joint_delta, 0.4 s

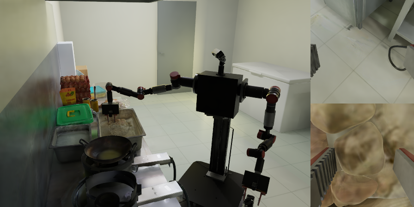R joints 154 -32 -88 -36 21 111 -84, 402 -793 76, -1 0 -100, 58 -82 0, 47. L joints -80 -89 104 -102 17 45 -21, 553 391 -92, 75 1 -66, 2 -100 0, 70. Torso joints 573. Base. Head -56 41. Camera 1765 483 901, -80 -49 -34, -52 85 0

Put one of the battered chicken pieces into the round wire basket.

R485496504508505483501486 B500500500
